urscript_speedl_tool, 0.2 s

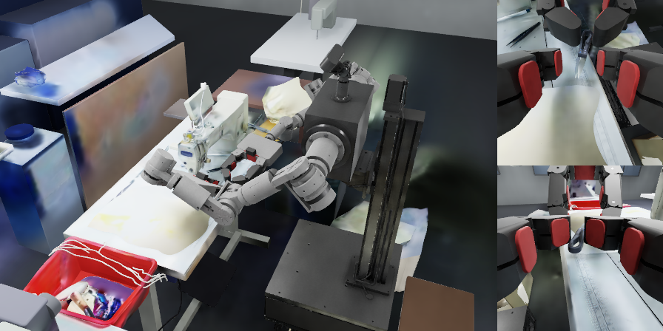R -84 1141 1547, -58 19 -79, -80 1 60, 3. L -107 1158 1529, 49 59 64, 78 3 -62, 69. Camera 1363, 0 56 83, 100 0 0

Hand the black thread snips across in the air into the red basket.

speedl(in_tool([-0.001, 0.007, -0.002, -0.02, 0.01, -0.03]), a=5) # right
rq_move(255) # right
speedl(in_tool([0.003, 0.000, -0.004, 0.00, -0.01, 0.01]), a=5) # left
rq_move(195) # left
